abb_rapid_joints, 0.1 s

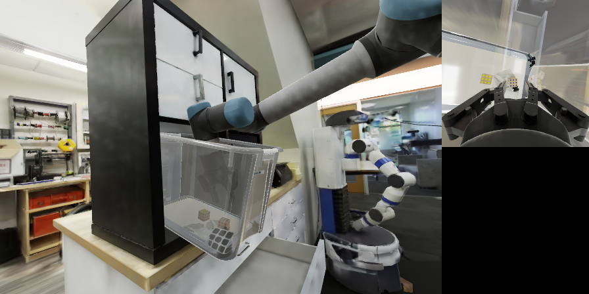R joints -182 -52 69 -104 -105 81, 724 42 138, -7 -25 -97, -99 -11 10, 46. Camera 398 527 281, 55 -83 4, -83 -55 -6
MoveAbsJ [-182.4,-51.7,69.1,-104.0,-104.5,81.0], vmax, fine, tool0;
g_MoveTo 45.9;

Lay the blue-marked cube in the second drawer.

MoveAbsJ [-181.9,-49.5,68.3,-104.3,-105.7,80.5], vmax, fine, tool0;
g_MoveTo 45.6;
